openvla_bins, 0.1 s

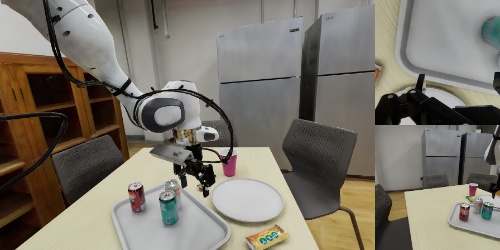R 24 213 585, 12 97 23, -73 -7 68, 87. Camera 474, -10 -97 -23

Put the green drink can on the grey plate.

115 127 133 128 120 126 255
